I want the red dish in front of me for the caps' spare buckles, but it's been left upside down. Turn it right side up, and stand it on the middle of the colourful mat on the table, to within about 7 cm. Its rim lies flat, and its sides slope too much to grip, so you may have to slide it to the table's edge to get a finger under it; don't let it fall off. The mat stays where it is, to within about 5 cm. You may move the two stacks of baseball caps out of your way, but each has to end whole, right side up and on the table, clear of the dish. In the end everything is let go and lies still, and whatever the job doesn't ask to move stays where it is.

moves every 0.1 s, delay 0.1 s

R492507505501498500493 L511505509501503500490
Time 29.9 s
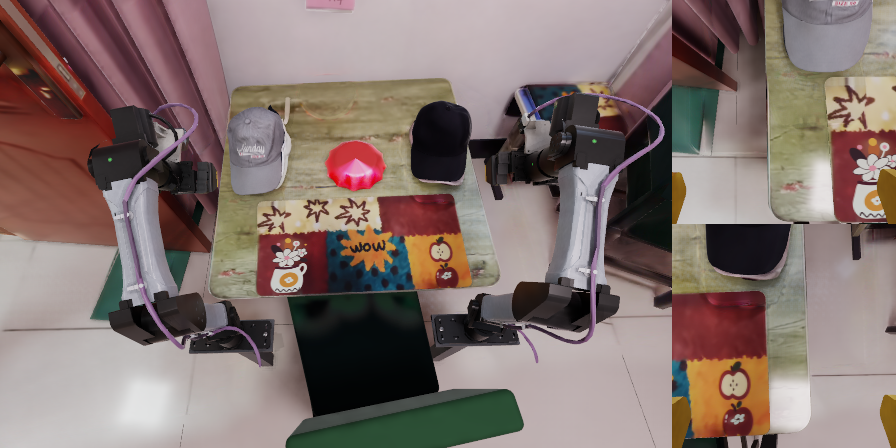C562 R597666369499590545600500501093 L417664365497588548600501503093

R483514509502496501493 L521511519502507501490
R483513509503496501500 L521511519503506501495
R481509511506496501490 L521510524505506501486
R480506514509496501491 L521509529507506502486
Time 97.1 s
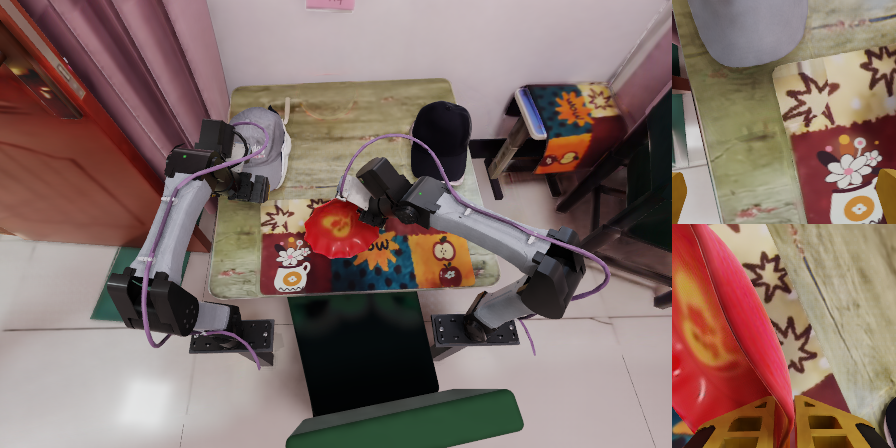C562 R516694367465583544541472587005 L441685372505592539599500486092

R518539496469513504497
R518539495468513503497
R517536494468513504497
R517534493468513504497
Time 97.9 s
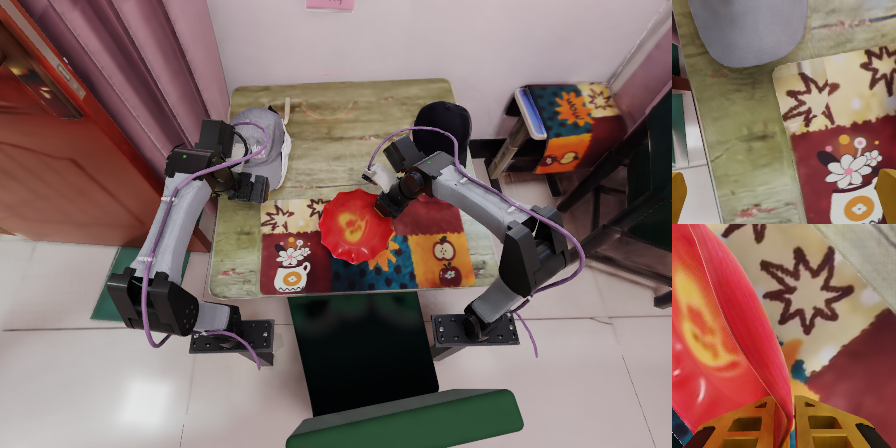C562 R528709372462592512565518574005 L441685372505592539599500486092

R514540483466513505497
R513541481465513505497
R512541479465513505497
R511539476466513505497
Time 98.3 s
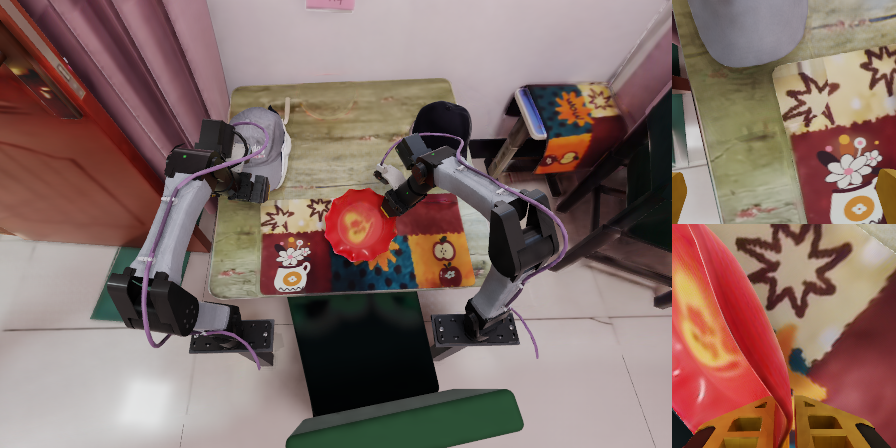C562 R533718374456590497572537558005 L441685372505592539599500486092

R508531475471510504497
R506528473473509503497
R505527471473507503497
R506529471473507502497
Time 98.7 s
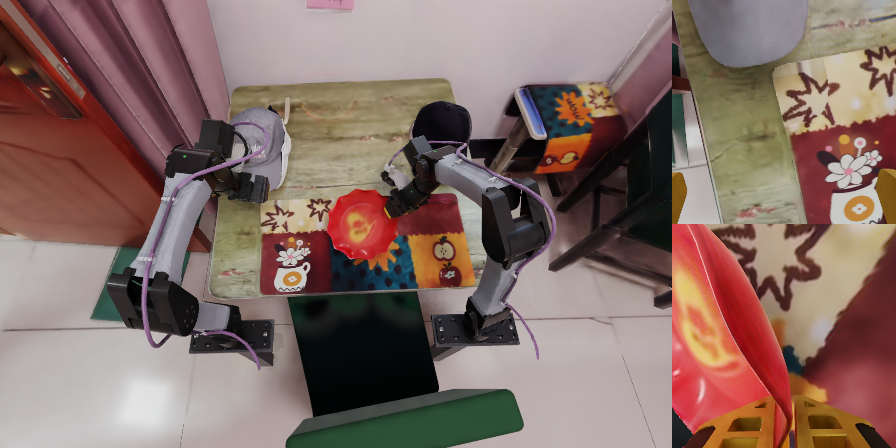C562 R534723374451587490574547547005 L441685372505592539599500486092

R507528470474507501497
R506524471476506501497
R505520470479504501497
R505521471480503500497
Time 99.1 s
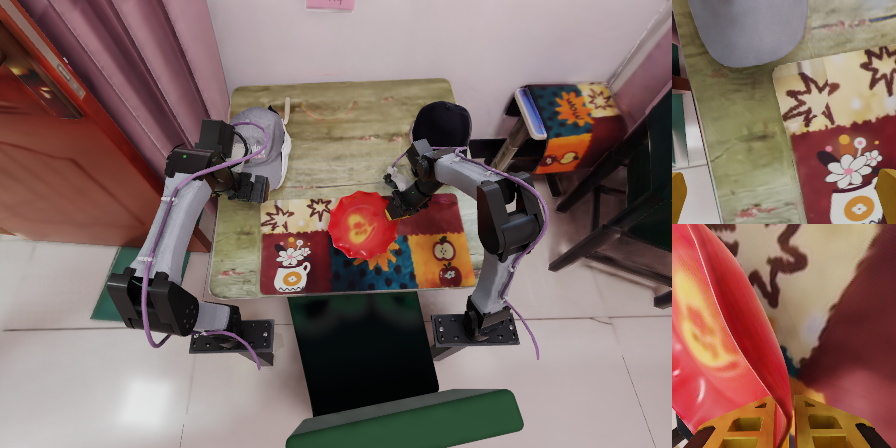C562 R535726374448584484575553539005 L441685372505592539599500486092

R504522471482503499497
R504524471482502499497
R504523472483502499497
R503521474484502499497
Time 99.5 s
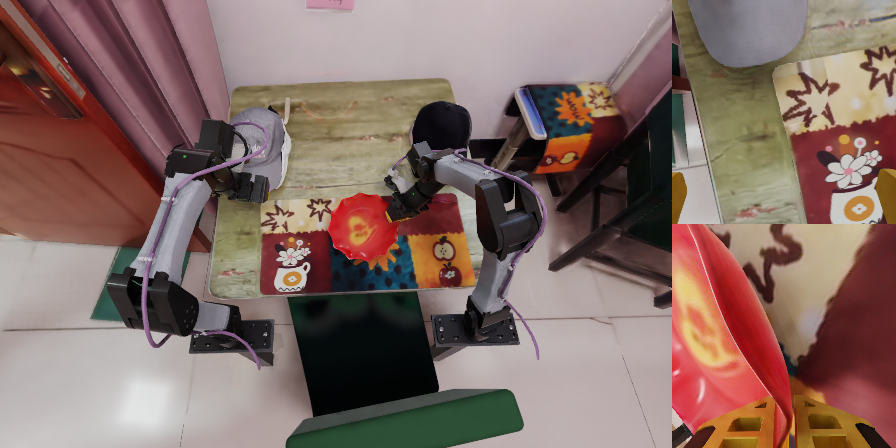C562 R536728373448583482575555537005 L441685372505592539599500486092

R503518475485502500497
R503517476486502500497
R503516477486502500497
R503516477486502500497
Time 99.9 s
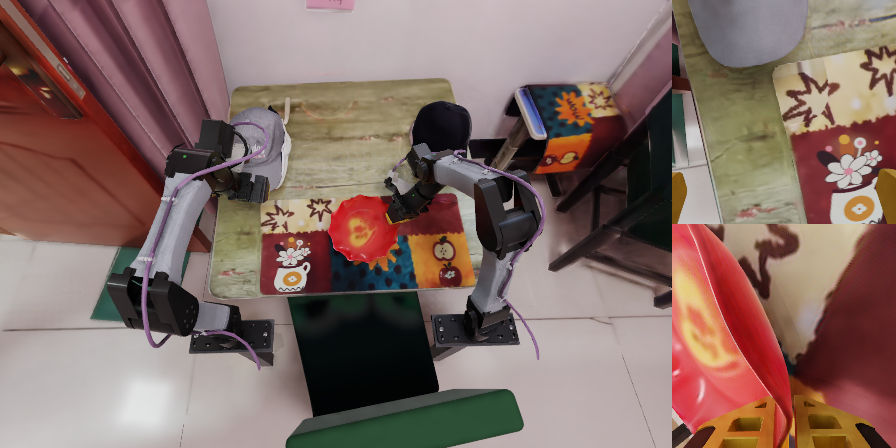C562 R536729372448583480575555535005 L441685372505592539599500486092

R502513481488501500497
R502507486492501500497
R502502492495500499497
R502501494497500498497
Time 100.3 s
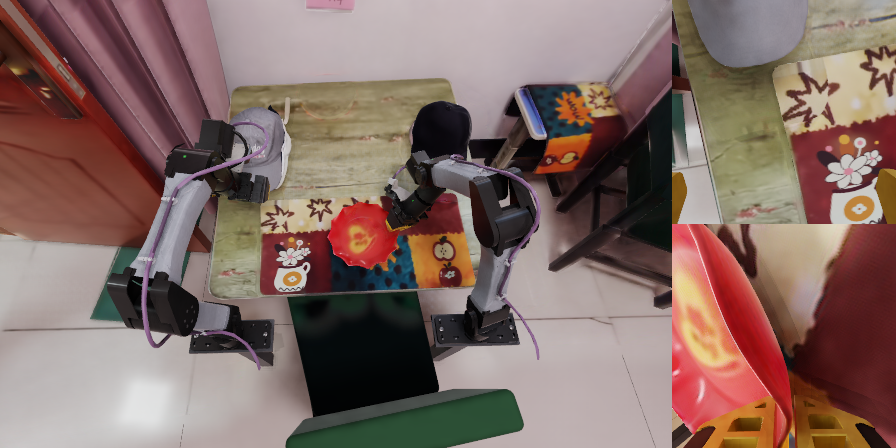C562 R536733368447581474575559529005 L441685372505592539599500486092

R502500496
R502500497
R501500498
hold
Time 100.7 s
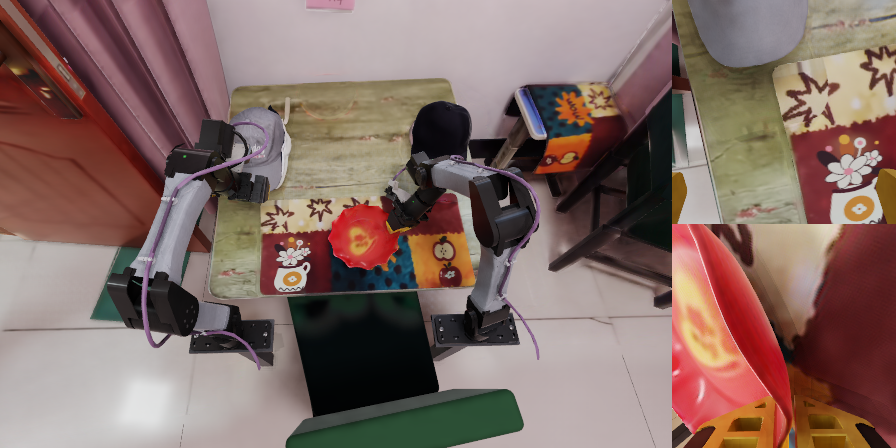C562 R536733367447580472576559528005 L441685372505592539599500486092

hold
hold
hold
R500499501500500500515
R499498501500500500515
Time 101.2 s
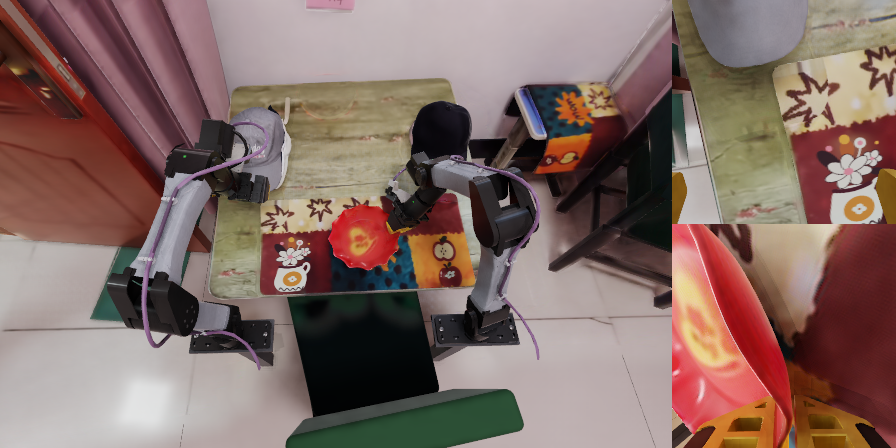C562 R536733366447580472576559527006 L441685372505592539599500486092

R501490502501500500528
R503483504501500500518
R511468510502500500528
R518454517503500501519
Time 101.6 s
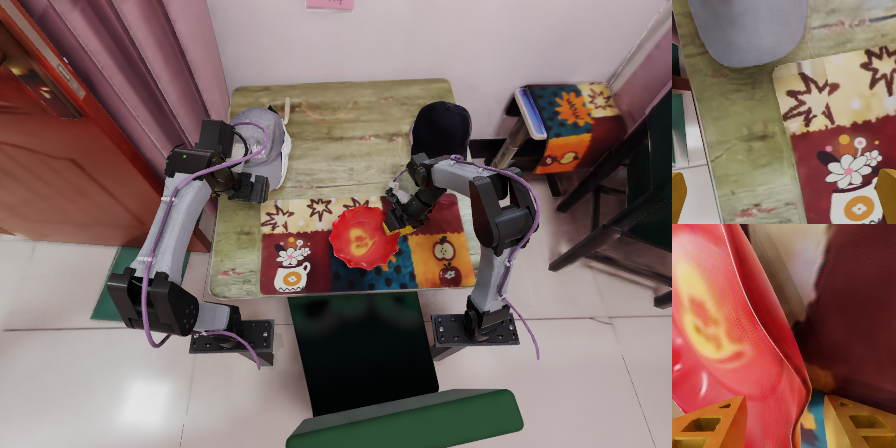C562 R537732365448580469576559525039 L441685372505592539599500486092

R526442523505499501530
R531436520505498501521
R523451509504496500511
R514468498503495499500
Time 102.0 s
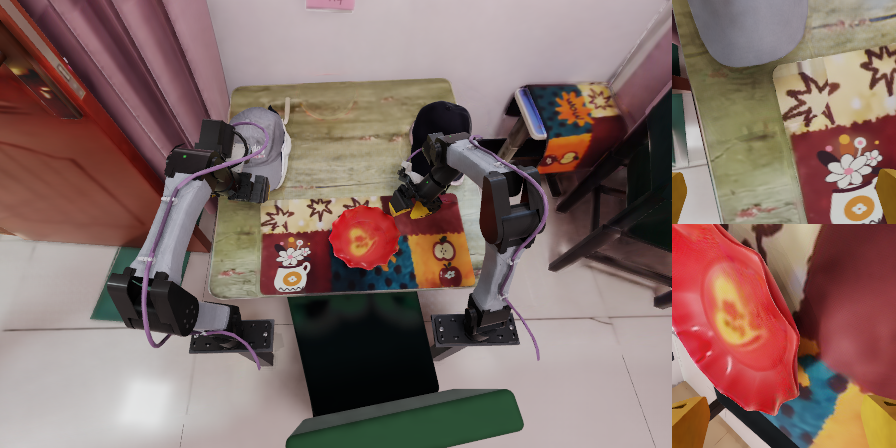C562 R545716375445579473576560523074 L441685372505592539599500486092

R507483492502495499500
R503487495503495499500
R502488499505496499500
R502489501506496500500
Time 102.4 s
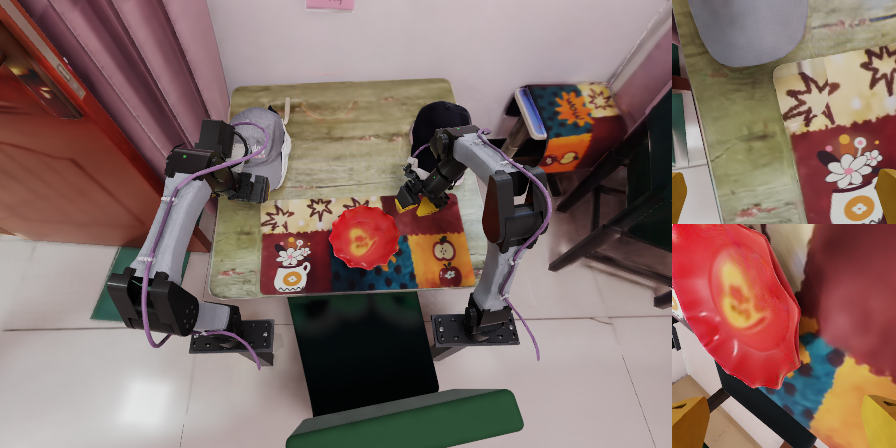C562 R547715372446579469577561522074 L441685372505592539599500486092

R501489503506497500500
R500491503505498500500
R500495503503499500500
hold
